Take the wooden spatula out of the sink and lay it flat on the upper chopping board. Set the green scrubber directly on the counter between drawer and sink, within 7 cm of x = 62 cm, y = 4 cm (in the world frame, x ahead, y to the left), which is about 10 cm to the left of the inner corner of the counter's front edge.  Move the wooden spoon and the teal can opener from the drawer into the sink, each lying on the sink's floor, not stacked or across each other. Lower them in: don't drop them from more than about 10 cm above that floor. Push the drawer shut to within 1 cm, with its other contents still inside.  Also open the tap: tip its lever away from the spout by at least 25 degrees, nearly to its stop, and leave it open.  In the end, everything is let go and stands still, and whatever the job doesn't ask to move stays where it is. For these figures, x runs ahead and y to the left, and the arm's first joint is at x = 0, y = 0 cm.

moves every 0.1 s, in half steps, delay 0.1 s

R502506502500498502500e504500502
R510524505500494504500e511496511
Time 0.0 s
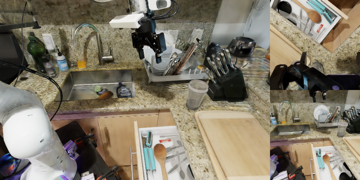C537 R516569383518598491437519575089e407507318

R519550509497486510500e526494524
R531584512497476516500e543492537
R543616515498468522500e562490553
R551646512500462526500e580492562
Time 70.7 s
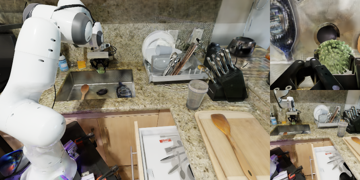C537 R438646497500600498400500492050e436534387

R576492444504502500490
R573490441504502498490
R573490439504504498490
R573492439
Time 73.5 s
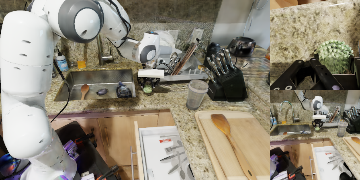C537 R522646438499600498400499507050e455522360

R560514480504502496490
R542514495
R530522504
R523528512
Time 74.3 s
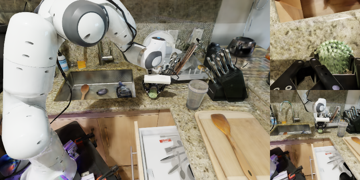C537 R528651433499600498400499508050e459524360

R523516510
R521516512
R521518512
R521514512502498496539
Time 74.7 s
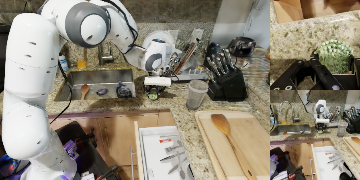C537 R528654433499600499400499508050e460525360

R521512512502498496539
R521506512502498496539
R521504512502498496532
R521502512502498496523
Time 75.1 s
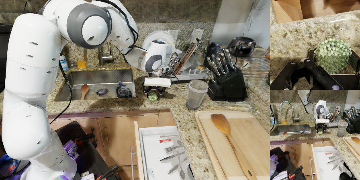C537 R528655433498600499400498508075e461525361

R521504512502498496514
R517504509502500496505
R512504507
R506504504
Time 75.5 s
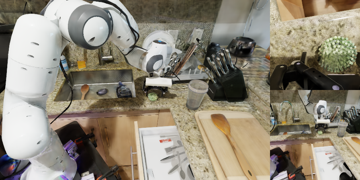C537 R531655434500600500400500508089e461526361

hold
hold
hold
hold
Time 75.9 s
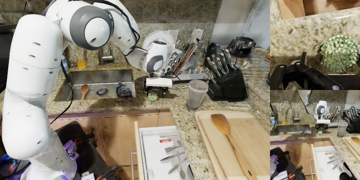C537 R531655435500600500400500508089e461526362

hold
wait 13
R498466498502500500500
R496436500506500500500
R481412507510502503500
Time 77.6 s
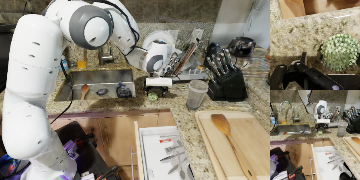C537 R532653436501600501400501508089e460525361

R461400511514502505500
R432418521514502507500
R412440525513500509500
R402462529511500509500
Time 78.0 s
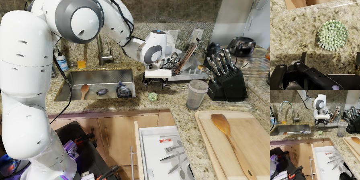C537 R527640440503600508400502509089e454520357

R399476533511500509500
R401480537512502507500
R405482541514504505500
R406482545514506503500
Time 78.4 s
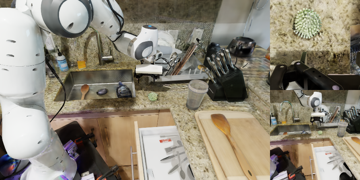C537 R514636446500599512400499508089e448516356

R406482547516506503500
R408480547516506503500
R414480552516506505500
R418480556516506505500
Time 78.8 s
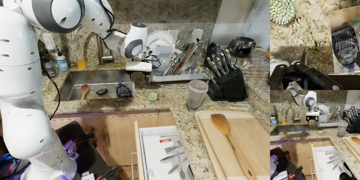C537 R501633455499598519400498508089e444514355

R423480558514506505500
R427480565514506505500
R431480569514506505500
R434480573514506505500
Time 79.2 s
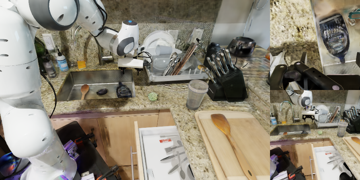C537 R491630464499597525400497509089e440514356

R438480578514506505500
R444480584514506505500
R447480590514506507500
R453482597514506507500
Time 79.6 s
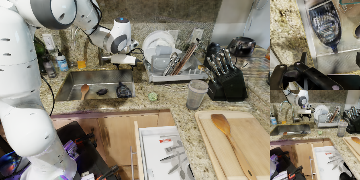C537 R482626474500595531401496510089e439514358

R456486603514506507500
R460490605514504507500
R464492608512504507500
R468492608512504507500
